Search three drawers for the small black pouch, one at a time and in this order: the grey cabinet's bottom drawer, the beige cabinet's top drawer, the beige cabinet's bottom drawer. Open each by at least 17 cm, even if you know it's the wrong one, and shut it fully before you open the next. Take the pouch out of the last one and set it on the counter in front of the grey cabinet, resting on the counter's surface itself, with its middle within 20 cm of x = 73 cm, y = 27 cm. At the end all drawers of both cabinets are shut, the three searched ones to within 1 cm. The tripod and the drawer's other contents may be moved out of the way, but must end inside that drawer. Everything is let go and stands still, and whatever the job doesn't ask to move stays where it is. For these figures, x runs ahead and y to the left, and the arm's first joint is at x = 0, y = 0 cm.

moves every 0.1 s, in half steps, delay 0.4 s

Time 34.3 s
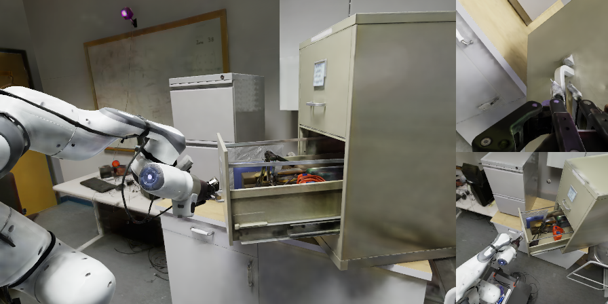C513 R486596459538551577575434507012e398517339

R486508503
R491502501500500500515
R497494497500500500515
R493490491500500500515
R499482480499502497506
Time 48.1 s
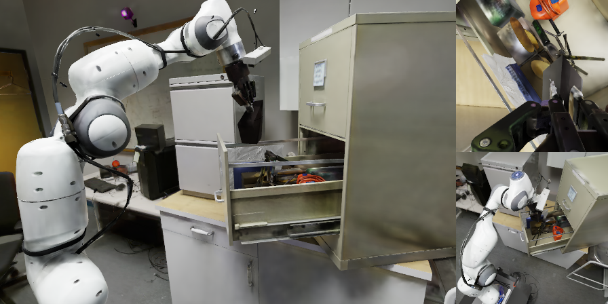C513 R524521462532593517451532419014e429518379

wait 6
R496494522506502496490
R492484548512502492490
R486474597521504485490
R484470637527506480490
R474484668528508478490
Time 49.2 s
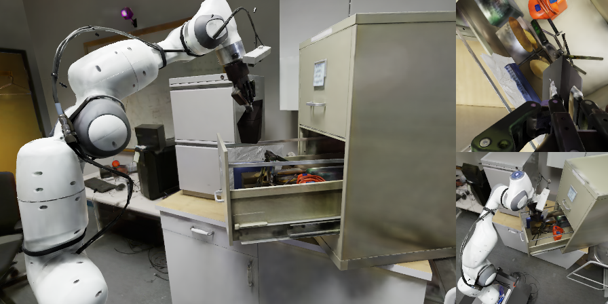C513 R523521461531593517451531419014e429518379

R469498681524510477490
R463522681518510481490
R456540676513508483490
R445562659506506490490
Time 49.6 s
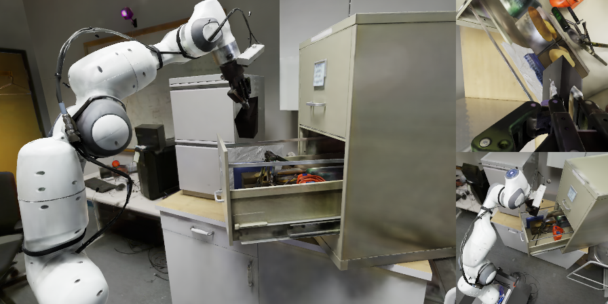C513 R520517474536590526452541423014e428519381

R437574647501506492490
R428592625495504496490
R423602610491502501490
R422614592486500503490
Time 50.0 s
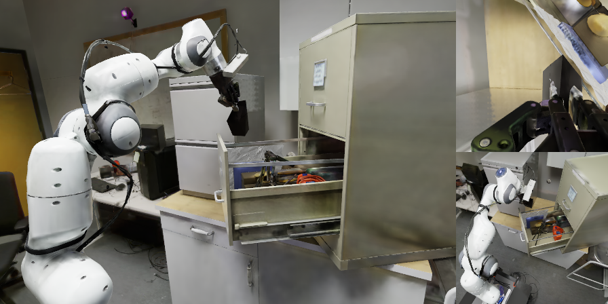C513 R512522500542585532452550428014e428521388

R422626575483500506490
R424638559479500509490
R422646547477502510490
R425650538474502511490
